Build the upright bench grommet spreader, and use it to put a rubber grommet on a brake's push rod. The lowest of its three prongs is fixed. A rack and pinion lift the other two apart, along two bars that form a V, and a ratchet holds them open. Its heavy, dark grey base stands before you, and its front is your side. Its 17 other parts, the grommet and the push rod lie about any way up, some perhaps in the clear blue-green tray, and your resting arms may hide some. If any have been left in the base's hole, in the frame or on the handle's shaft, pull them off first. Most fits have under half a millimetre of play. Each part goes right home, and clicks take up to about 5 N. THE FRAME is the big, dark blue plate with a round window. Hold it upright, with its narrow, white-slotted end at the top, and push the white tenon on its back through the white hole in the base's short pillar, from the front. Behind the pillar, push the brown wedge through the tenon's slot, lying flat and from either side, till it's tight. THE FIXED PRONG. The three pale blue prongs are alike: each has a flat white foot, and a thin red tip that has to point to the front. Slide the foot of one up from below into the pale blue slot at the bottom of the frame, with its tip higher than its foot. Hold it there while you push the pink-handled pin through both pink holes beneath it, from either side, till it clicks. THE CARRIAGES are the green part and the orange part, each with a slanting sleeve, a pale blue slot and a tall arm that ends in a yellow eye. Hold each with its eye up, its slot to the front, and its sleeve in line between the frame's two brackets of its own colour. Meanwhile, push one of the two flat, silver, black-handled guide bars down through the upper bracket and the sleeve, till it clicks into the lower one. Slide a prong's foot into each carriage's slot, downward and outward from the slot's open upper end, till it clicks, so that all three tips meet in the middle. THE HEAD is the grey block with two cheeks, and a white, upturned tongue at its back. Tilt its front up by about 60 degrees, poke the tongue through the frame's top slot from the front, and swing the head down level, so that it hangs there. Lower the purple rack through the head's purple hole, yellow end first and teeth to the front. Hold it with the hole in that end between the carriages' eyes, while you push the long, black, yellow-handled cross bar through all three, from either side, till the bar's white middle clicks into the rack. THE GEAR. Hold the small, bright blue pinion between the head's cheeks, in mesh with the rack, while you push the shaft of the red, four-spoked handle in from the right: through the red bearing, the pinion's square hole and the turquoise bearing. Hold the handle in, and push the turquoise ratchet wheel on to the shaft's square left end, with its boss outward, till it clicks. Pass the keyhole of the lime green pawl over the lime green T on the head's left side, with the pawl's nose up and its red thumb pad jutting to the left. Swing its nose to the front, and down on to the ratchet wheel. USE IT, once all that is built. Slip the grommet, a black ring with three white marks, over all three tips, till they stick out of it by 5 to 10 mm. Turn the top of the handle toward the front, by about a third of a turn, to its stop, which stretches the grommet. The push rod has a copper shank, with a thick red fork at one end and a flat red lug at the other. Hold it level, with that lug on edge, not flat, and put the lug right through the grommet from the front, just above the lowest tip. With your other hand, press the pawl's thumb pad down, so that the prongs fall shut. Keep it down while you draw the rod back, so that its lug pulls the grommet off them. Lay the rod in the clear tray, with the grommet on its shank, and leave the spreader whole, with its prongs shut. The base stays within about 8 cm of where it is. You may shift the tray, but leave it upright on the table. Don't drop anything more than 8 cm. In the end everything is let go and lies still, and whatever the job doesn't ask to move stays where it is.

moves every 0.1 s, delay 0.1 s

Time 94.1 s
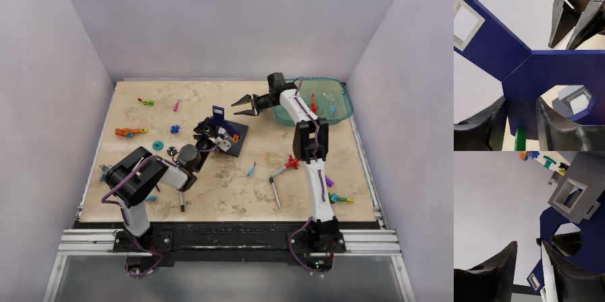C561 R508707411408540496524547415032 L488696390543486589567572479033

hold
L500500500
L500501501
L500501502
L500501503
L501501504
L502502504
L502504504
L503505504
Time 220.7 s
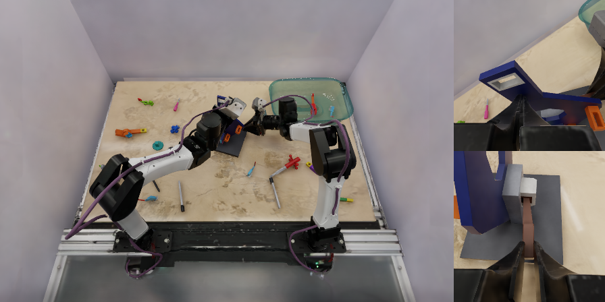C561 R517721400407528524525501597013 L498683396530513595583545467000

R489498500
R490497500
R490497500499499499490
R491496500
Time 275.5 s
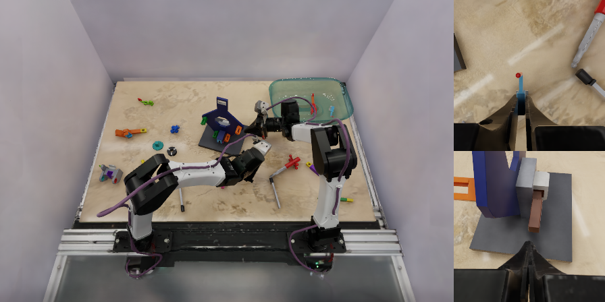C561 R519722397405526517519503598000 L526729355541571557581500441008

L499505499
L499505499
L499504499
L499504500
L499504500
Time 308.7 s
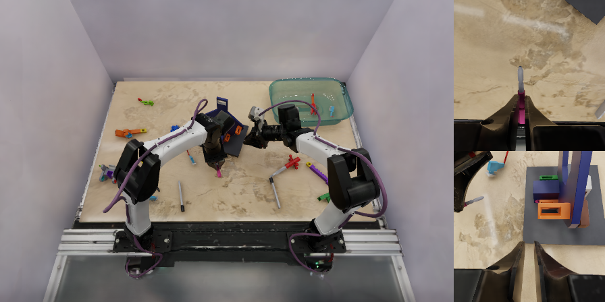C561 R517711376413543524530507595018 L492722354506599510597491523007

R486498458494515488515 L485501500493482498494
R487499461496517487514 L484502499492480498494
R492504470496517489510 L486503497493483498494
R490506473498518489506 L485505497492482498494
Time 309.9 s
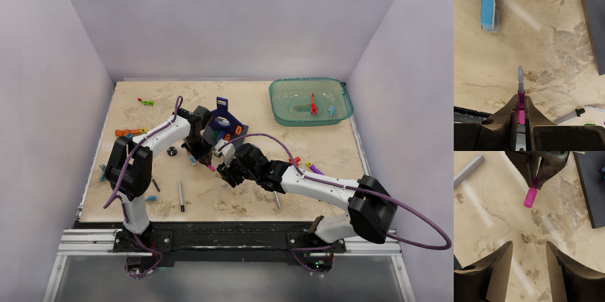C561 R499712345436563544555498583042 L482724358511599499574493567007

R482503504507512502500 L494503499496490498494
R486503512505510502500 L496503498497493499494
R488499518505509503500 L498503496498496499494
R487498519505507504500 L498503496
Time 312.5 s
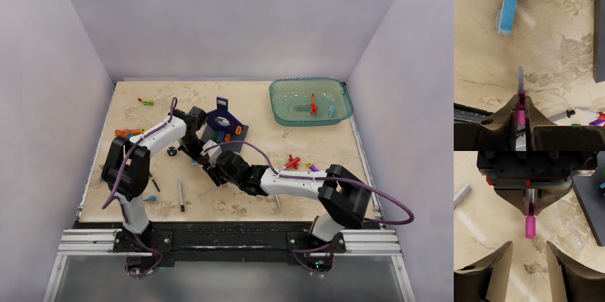C561 R488718351442559556566493575042 L480725358513599497566494575008

R494504506
R492503506
R493502504
R494502503
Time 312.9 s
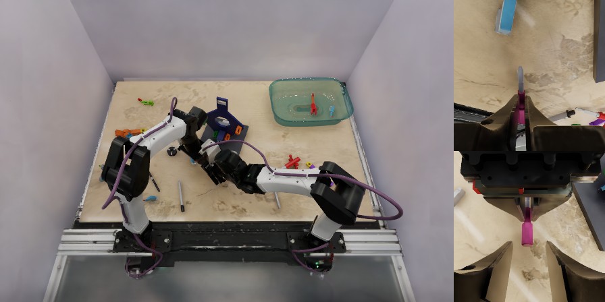C561 R487720353443559557567493574042 L480725358513599497566494575008

R494502503
R493503505
R494504504
R496503502
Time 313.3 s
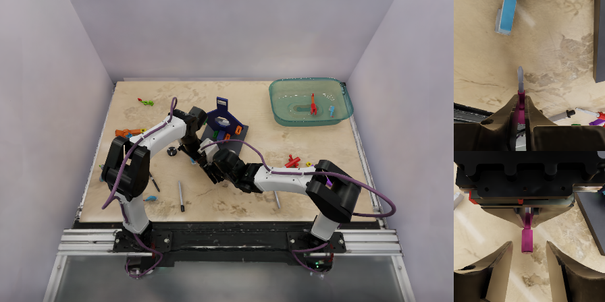C561 R486721354443559557567493574042 L480725358513599497566494575008

R497501500
R497499499
R497499499
R498499499
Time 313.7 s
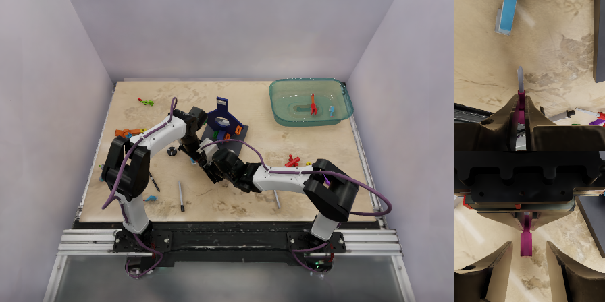C561 R485722355443559557567493574042 L480725358513599497566494575008

R498500499
R498500499
hold
hold
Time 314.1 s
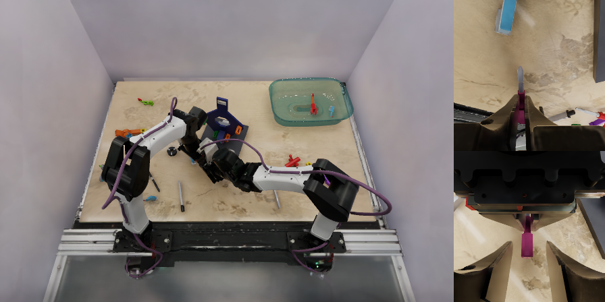C561 R485722355442559556566494575043 L480725358513599497566494575008

hold
hold
hold
R501500500500501500460
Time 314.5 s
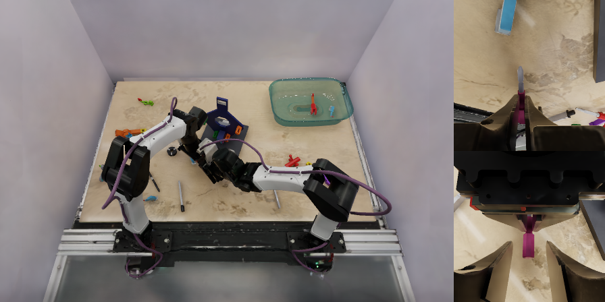C561 R484722354441559556565494576043 L480725358513599497566494575008

R501500500500501500460
R501500500500501500470
R500500500500501501489
R500500500500501501489
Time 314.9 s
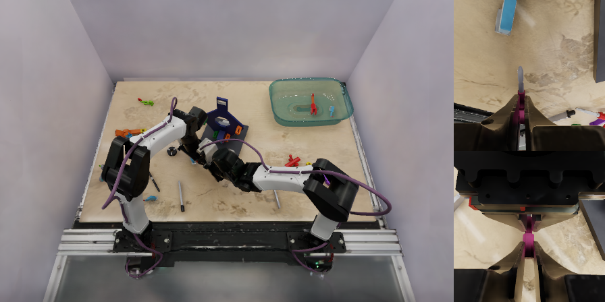C561 R485722354441559556565494576012 L480725358513599497566494575007

R500500500500501500489
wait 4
L500500500500500500516
L500500500500500500516
L500500500500500500515
hold
hold
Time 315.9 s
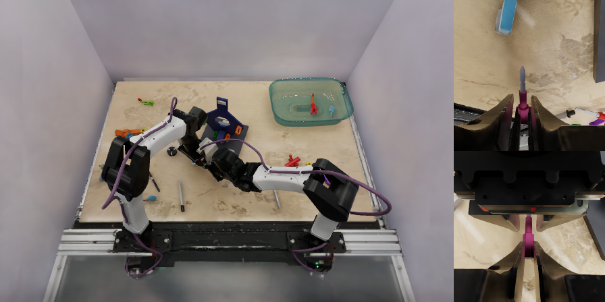C561 R485722355442559556566493575012 L480725358513599497566494575022

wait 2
L499496500
L499491501
L498486501
L498482502
L499477504
L500474505
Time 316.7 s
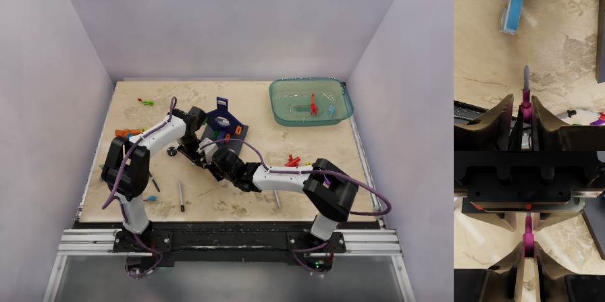C561 R485722355442559557566493575012 L480724357512599495566496575022

L501478505
L501483503
L500488503
L501489503
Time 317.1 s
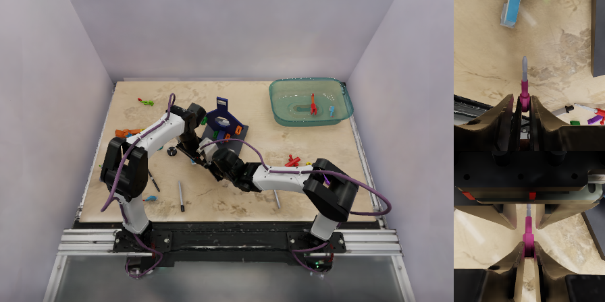C561 R485722355442559557566493575012 L479721358512599495565495576022

L501489504
L502489504
L502490504
L501493503
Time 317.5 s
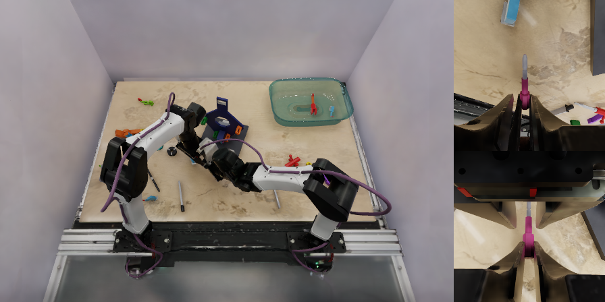C561 R485722355442559557566493575012 L479720358513599496565495575022

L500496501
L500500500
hold
hold
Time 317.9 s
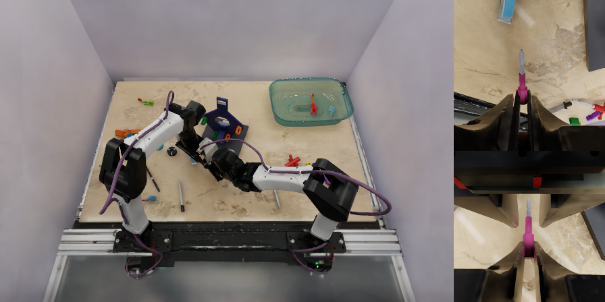C561 R485722355442559557566493575012 L480718359513599497566493575022

hold
R505504500501499500490 L499491501
R509507502503498500490 L497481501
R520508504506495501490 L489474496502505504508
R533510507510493500490 L481473490503509507508
R540506513513490501490 L475485494503515510516
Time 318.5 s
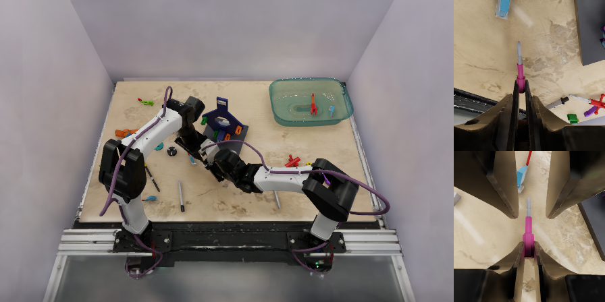C561 R487725355441558556565492576012 L479713360514599499567492574027

R537494517517487503490 L470497503504519512511
R527484521519485506490 L469513519504520513508
R520483520519484506490 L468525529503521512500
R513485515516484505490 L473529529501518511500
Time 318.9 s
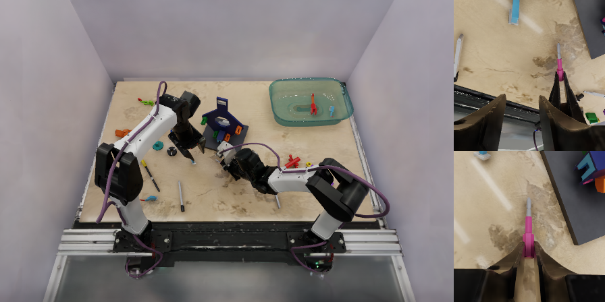C561 R501730361439554557560485578012 L473708360508600502578493562040

R514487515517483505490 L478539526500516510500
R516490516517482504490 L483544523501513508500
R513493510514485503490 L489536518502510506500
R513496510514484502490 L492529512501506505500
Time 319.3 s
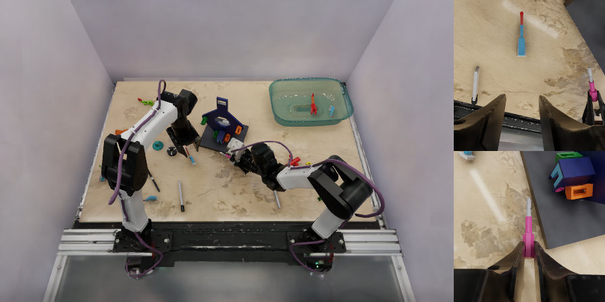C561 R507727368431544557552477582012 L467716367502600502586498551040

R514499508514483502490 L494522505500503504500
R518502509515482502490 L495519502499502504500
R523502510516483501490 L495519500498501504500
R519499506517482501490 L495519499498500504500
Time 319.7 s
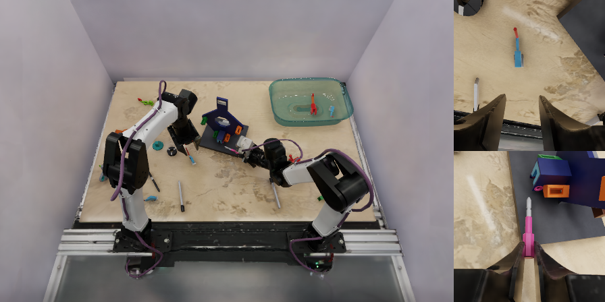C561 R514727374424537554544469584012 L466718369502600504588497547040

R515496502518482502490 L495517499498500504500
R508496497514485502490 L497511500499500503500
R506500496513486501490 L499504501
R503500496512487501490
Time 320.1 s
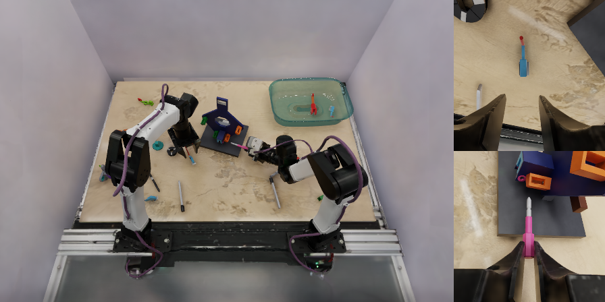C561 R519727379418529550536459584012 L465722369498600502588501547040

R504502497512488501490
R502502498509492501490
R496500497507493501490 L500499499
R491499497505495501490 L500499499
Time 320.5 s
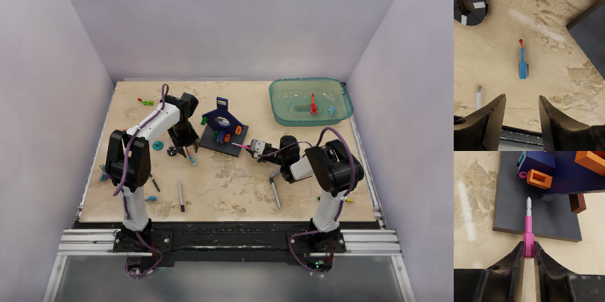C561 R521729380415525546530453583013 L465723370498600503588501547040

R490500498504496500490
R490500500504496500490 L501499499
R490499498503496500490 L500499499
R492499497503497500490
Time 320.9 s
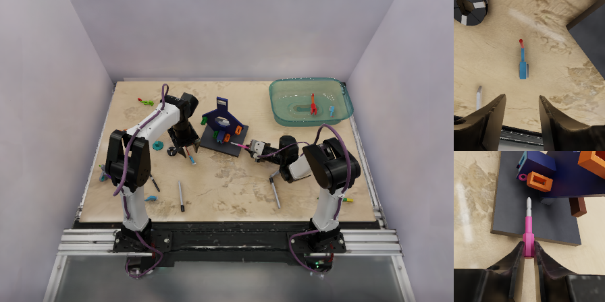C561 R520729381414523545529451582013 L465723370498600503588501547040

R494499495502497500490
R495499495502498500490
R496500495
R496500495
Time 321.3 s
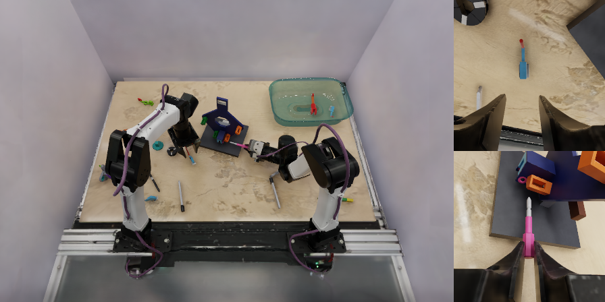C561 R519729381413523545529450582013 L465723369498600502588501547040

R497501495
R499502496
R500502496
R501503496
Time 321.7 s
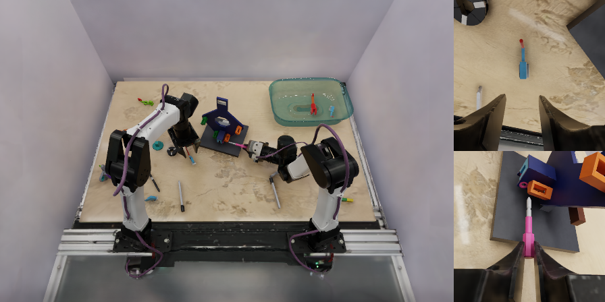C561 R518728381413522544528449581013 L465723369498600502588501547040

R501503496
R501503497
R500502498
hold
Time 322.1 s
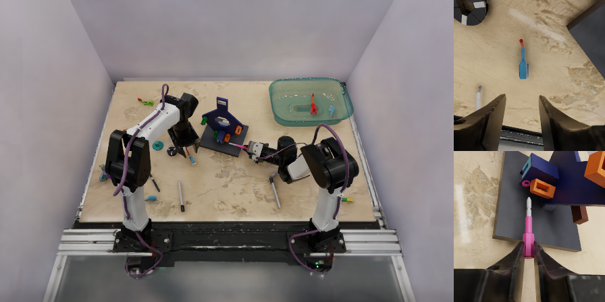C561 R518729380413522544528449581013 L465723369498600502588501547040

hold
hold
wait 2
L501508500
L501517501
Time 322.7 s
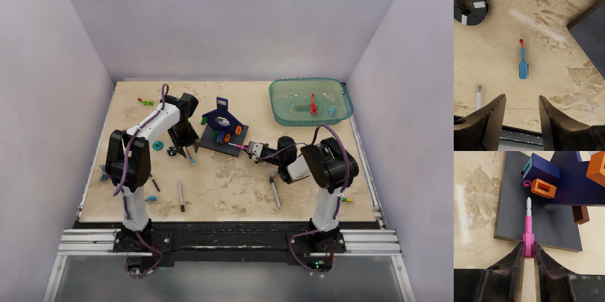C561 R518729380413522543528449581013 L465723369498600502588501547040

L501519501
L502518505
L503515508502499499494
L503515508502499499494
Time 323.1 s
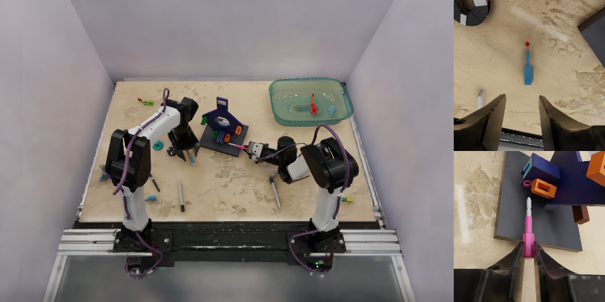C561 R518729380413522543528449581013 L464727368497600501588502547040

L503515507501499499490
L503517506501499499494
L502518506500499499495
L502519505
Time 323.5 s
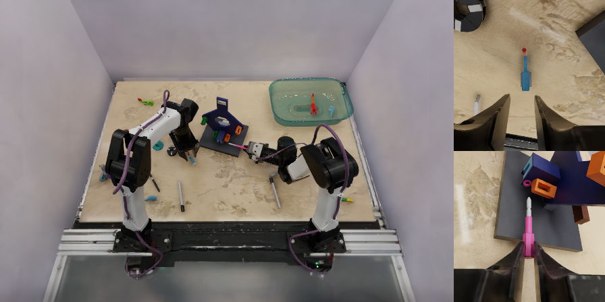C561 R518729380413522543528449582013 L464729368498600502588501547030

L502517505
L502518505
L502519505
L502518504
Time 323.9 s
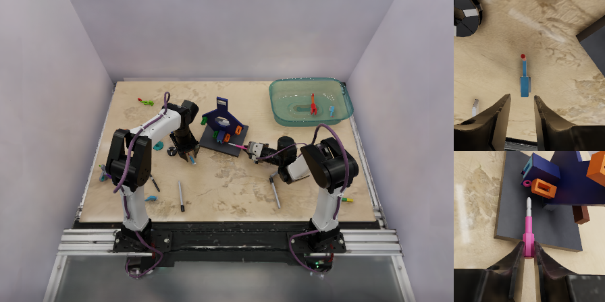C561 R518729380413522543528449582013 L464731369498600503588501547029

L501518504
L501518504
L501516504
L501514504
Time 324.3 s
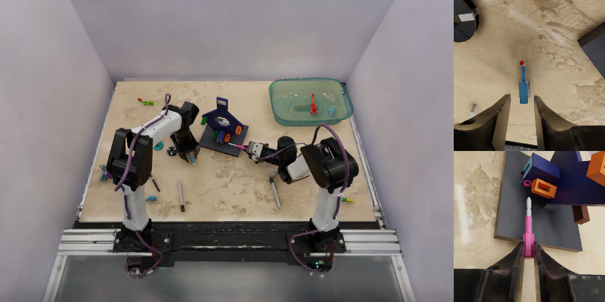C561 R518729380413522543528449582013 L465733369498600503588501547029

L501512503
L501511503
L501511503
L501511503
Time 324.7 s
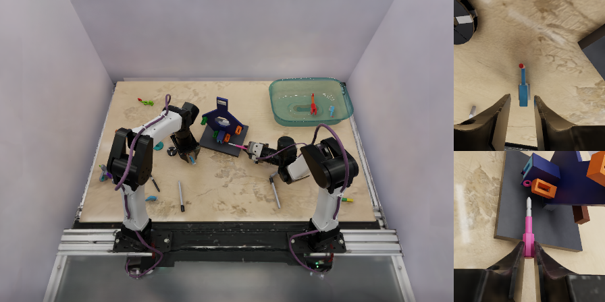C561 R518729380413522543528449582013 L465734369498600503588500547029

L501509503
L501506502
L501501502
L501499502
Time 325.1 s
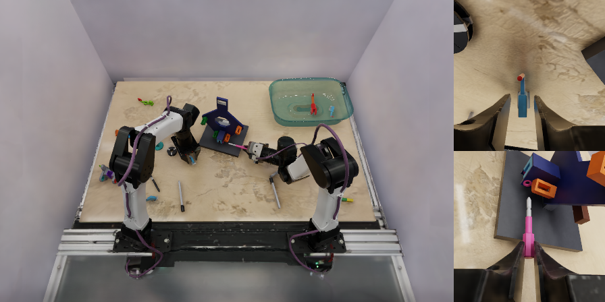C561 R518729380413522543528449582013 L465737369498600501588501548029

hold
hold
L500499500501500500471
L500498500501500500471
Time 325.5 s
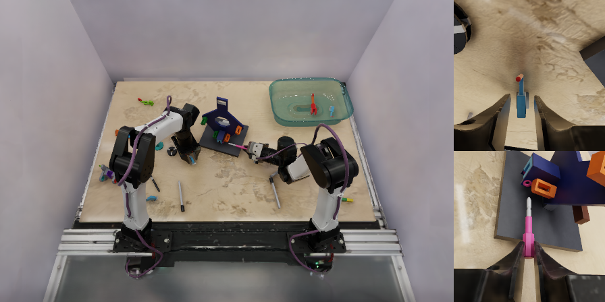C561 R518729380413522543528449582013 L465737369498600502588501548024

L500499500501500500482
L500499500501500500493
L500499499500500501493
L499499499500500501493
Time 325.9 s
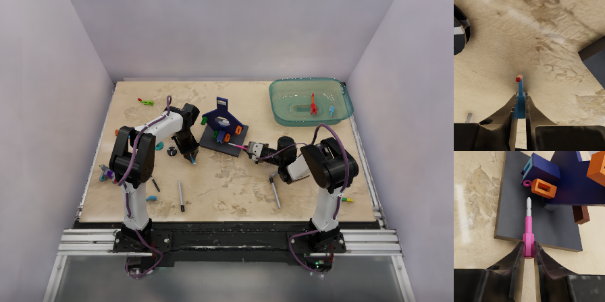C561 R518729380413522543528449582013 L465737370498600502588500548008

L500493499
L499487499
L499482499
L500477501
L501477503
L501479505
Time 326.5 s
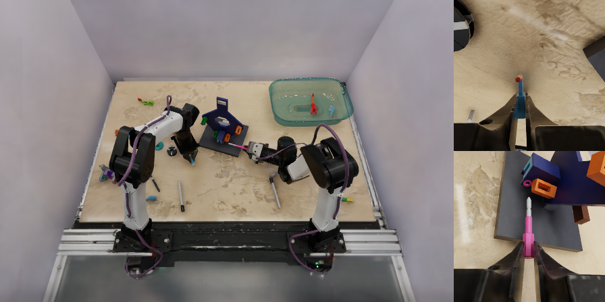C561 R518729380413522543528449582012 L465736369498600500588502548008

L501483504
L501484503
L502484504503500499493
L502484505503500499493
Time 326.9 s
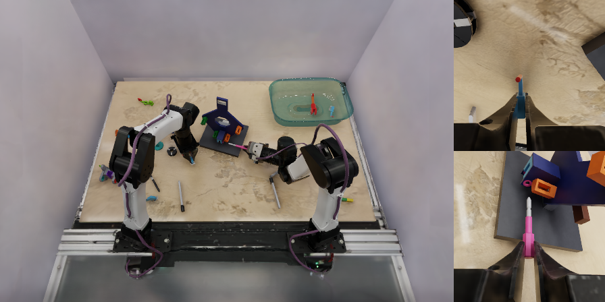C561 R518729380413522543528449582012 L464735369497600500588502547008

L501486505503500499493
L501490504
L500497501
hold
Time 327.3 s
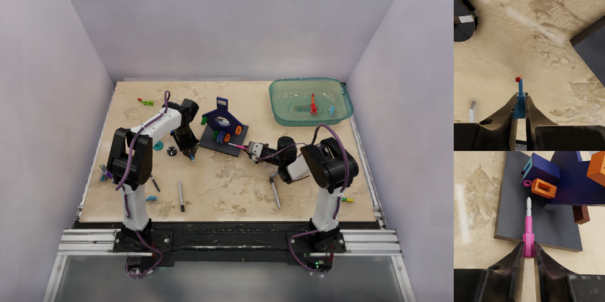C561 R518729380413522543528449582012 L465730370499600503588500548008

L500503499
L500503500
L500503500
L500503500
L500502500
L500503500
L500502500
L500502500
L500490499501500502493
L500478499
L501479498507501507493
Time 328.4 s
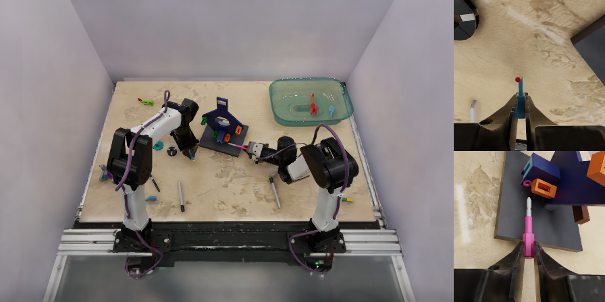C561 R518729380413522543528449582012 L465730370498600503588500548008

L503483497513501511493
L504493493518502515493
L504500492520501516493
L501505497523499515493
